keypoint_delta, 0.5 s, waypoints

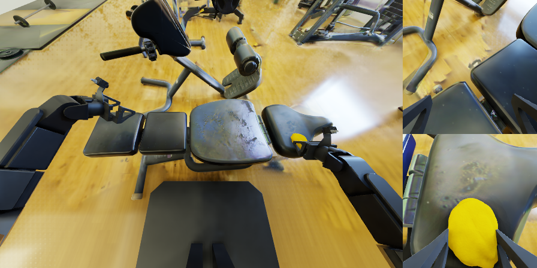R 461 470 220, 1 65 76, 100 -1 0, 55. L -334 370 343, 41 67 62, 83 0 -55, 99. Base. Camera 479, 0 87 50, 100 0 0

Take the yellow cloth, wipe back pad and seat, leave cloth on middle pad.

R499490480504505496495509495 L500500500504500498496500503 B500500500
